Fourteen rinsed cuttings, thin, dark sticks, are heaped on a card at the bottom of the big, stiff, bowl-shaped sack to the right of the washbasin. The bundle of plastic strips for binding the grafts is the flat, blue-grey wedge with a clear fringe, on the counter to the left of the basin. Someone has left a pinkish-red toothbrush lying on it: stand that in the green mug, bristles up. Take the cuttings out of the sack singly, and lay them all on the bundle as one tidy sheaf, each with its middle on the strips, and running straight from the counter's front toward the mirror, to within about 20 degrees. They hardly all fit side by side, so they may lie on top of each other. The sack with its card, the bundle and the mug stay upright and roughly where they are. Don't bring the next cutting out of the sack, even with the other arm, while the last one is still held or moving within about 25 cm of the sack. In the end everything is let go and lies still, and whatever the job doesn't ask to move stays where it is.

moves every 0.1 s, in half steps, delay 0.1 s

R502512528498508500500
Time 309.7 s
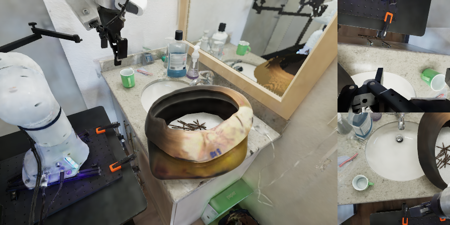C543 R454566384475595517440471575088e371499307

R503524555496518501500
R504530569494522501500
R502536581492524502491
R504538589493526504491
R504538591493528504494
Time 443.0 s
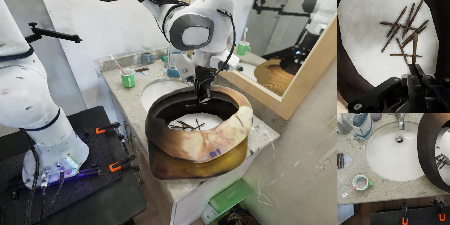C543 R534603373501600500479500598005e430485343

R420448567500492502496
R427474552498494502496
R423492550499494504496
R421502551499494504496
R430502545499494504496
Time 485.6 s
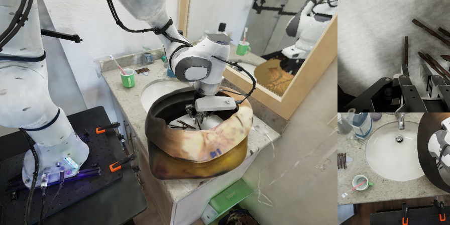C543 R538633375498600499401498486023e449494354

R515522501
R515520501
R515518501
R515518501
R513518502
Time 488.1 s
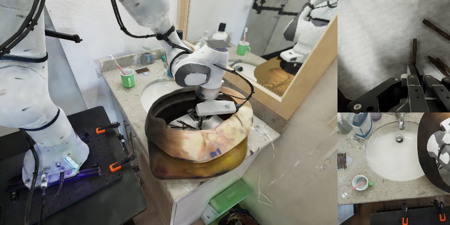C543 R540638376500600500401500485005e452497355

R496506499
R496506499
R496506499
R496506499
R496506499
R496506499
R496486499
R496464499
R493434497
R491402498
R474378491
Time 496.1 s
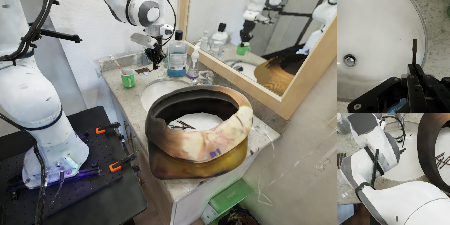C543 R487612452499600500423499564005e430489364

R465528577498520500496
R470526565498516500496
R467528568498518498496
R467528570500520498496
R463530577500520498496
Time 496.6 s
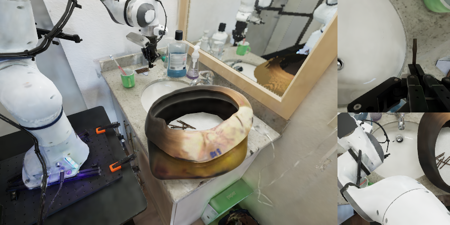C543 R480616465499600500430499571005e432493372

R468526564500516500496
R467526566498518500496
R467528570498520500496
R463530579498522500496
R468526566498518500496
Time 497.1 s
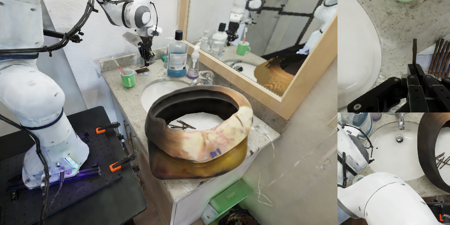C543 R473621477499600501438499578005e433498380

R467528566498518498496
R468530564496518499496
R470528563496518499496
R476524552496514501496
R487530535496510499496
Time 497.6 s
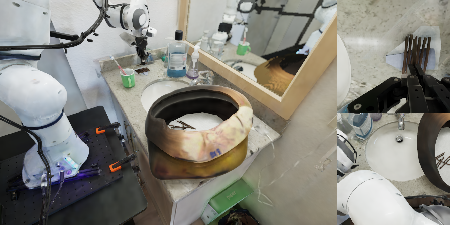C543 R465626490499600502446498584005e434504388

R496534519494508499496
R500534510494506499496
R501532506496506499496
R501526506496506499496
R501522506
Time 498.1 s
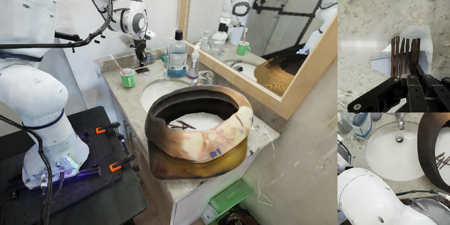C543 R463632495498600501448499586005e434509393

R501518506
R501518506
R501518506
R503514505
R505510503
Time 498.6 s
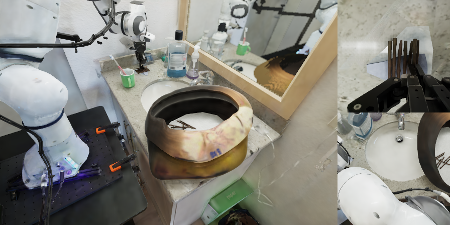C543 R462636496498600500449499586005e435511395

R504504501
R506502501
R504500501
R504500499
hold
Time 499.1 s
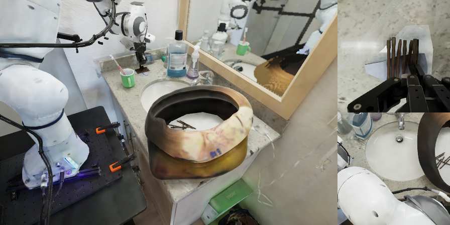C543 R463636496498600500449499586005e435512396

hold
hold
hold
hold
R500500500500500500514
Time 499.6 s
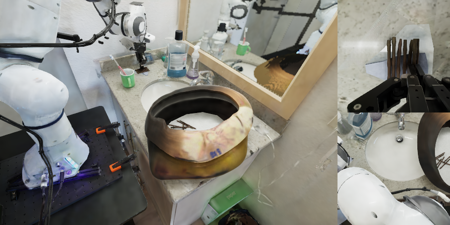C543 R463636496499600499450500587005e434512396

R500500500500500500512
R500500500500500500510
hold
hold
hold
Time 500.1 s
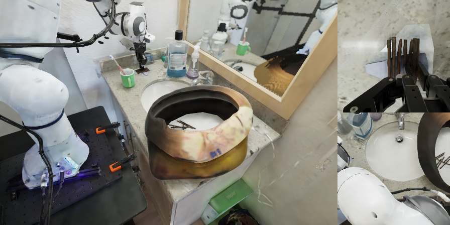C543 R463636496499600499450500587016e434511396

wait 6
R503466495
R506434489
R517414464500490500500
R527402433498482500500
R534416407498472502500
R536434387496466503500
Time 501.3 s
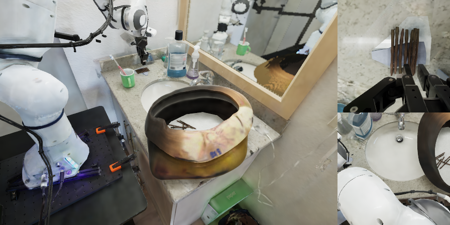C543 R467627495501600501447500585016e434508393

R531452379497464505500
R511468402497472505500
R505468405499472506500
R505468405499468506500
R512464398501466506500
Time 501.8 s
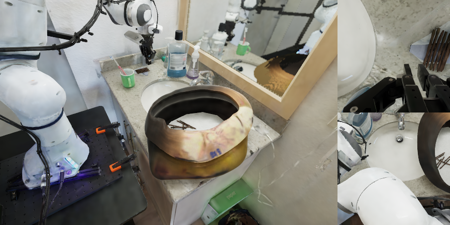C543 R476620481502600499434502575016e434500383

R507468413501472506500
R507466413503472505500
R506464411503470505500
R509462404504466507500
R504468420506472507500
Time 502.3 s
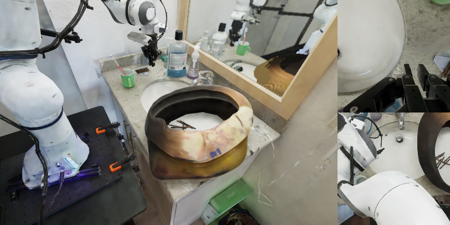C543 R483616467502600497422503563016e433495374

R506468417506472507500
R507468413505470505500
R511466406503466505500
R504470422505472505500
R506468419505472505500
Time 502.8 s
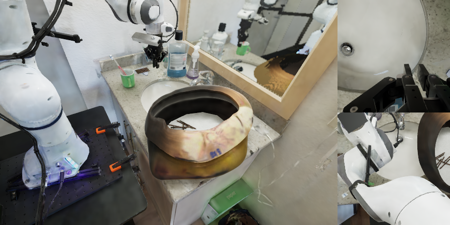C543 R489611454502600497413503549016e431490366

R509468414503470505500
R513466405503468505500
R506470419503474505500
R506468417503472505500
R505468413504470507500
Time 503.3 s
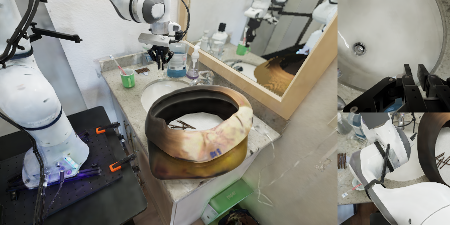C543 R496607442502600498406503535016e428487359

R509466406504466507500
R502472422504474507500
R504470422505474505500
R504470420505470505500
R501474426505472505500
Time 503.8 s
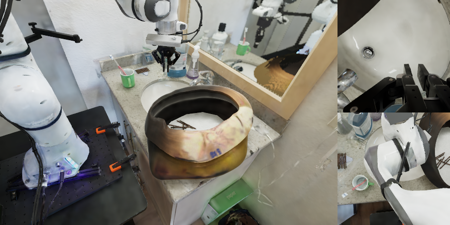C543 R503602429502600497402502519016e425485353

R506472419503470505500
R509472414503466505500
R505476423505468505500
R508476419505466505500
R509476414505464505500
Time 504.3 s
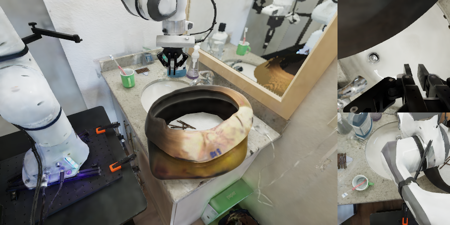C543 R509598416502600497400502502016e423484348

R505480425505468505500
R508480421505464505500
R510482418505462505500
R506484427505464505500
R509486423505462505500
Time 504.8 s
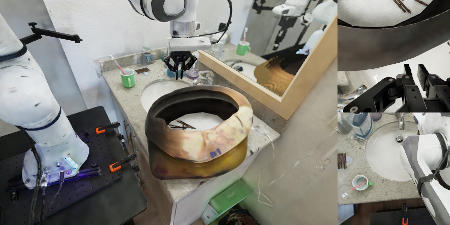C543 R516595402501600498402501482016e421483344

R510488420505458503500
R506490429505462503500
R509498425505460503500
R513506422503458504500
R508508431503462504500
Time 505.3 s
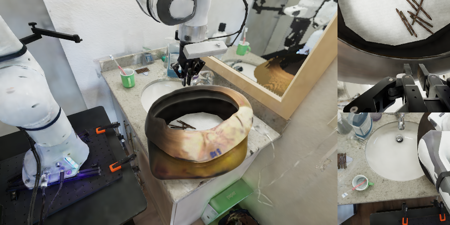C543 R522594389501600498408500462016e422483342

R511524434502466502500
R510538441502470502500
R512548449502474502500
R507540464504480499500
R505540474504486499500
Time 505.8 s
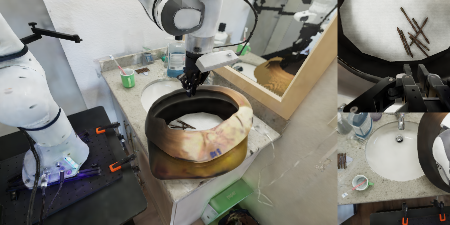C543 R526598377499600498415499447016e424484341

R503538483504488499500
R501536485504490499500
R499534486504492499500
R500528488506492499500
R498526488506492499500
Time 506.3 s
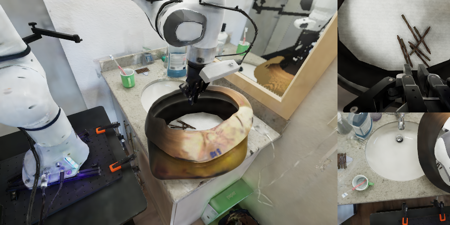C543 R528604374499600497417498444016e427484343

R498522490506494499500
R496522491506494499500
R496522493506494499500
R495518495506494499500
R493512495506494501500
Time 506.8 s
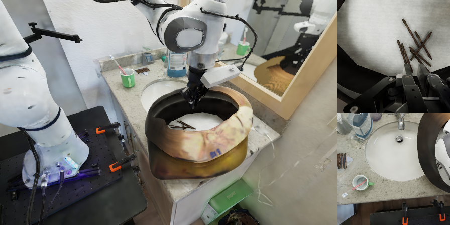C543 R529608372500600497418498443016e429485343

R491508498506496501500
R492506500506496501500
R492504500508496498500
R492504500508496498500
R492504502506496501500
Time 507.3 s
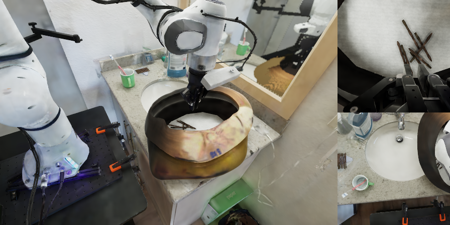C543 R529609371500600497418498442016e430485344

R492500502
R493498504
R495496505
R495496505
R496494503
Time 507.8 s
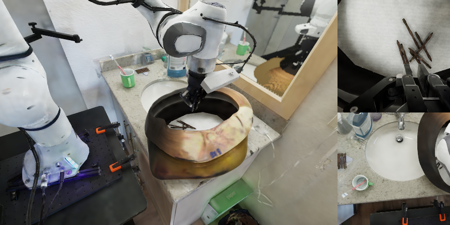C543 R529610371499600499419499441016e429485343

R496496503
R498496500
hold
hold
hold
